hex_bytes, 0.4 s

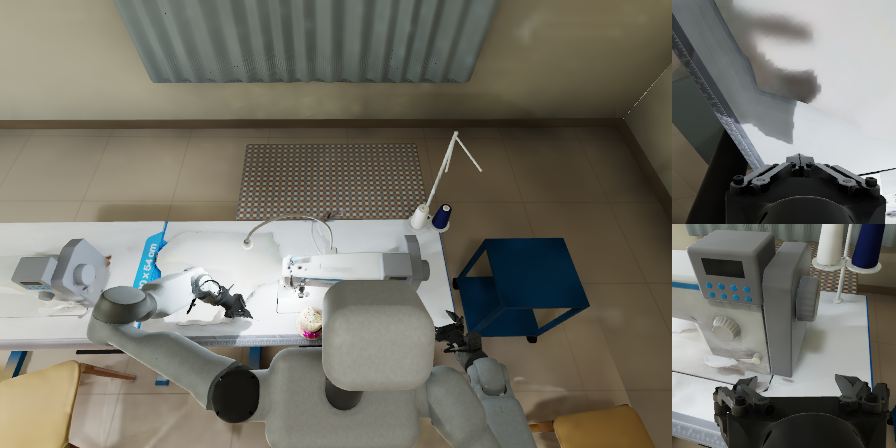R 356 1237 411, -23 62 75, 96 1 29, 89. L -292 1384 445, 48 86 -14, 29 0 96, 2. Camera 1414, 2 85 53, 100 -2 0

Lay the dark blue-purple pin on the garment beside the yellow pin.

8008008008008008000008387C274C78281870DFFF
